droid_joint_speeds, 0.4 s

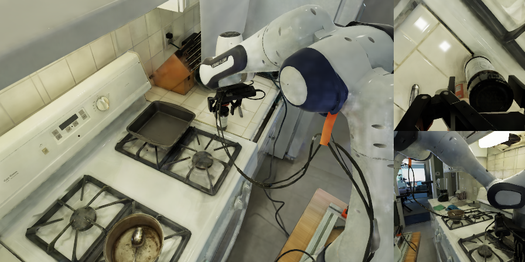R joints -12 29 -16 -104 9 130 3, 574 -286 75, -4 0 -100, 55 83 -2, 69. Camera 158 390 781, 45 -54 -71, -76 -64 1

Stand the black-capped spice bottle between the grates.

[0.00, 0.00, 0.01, -0.01, 0.00, 0.01, 0.00, 0.22]
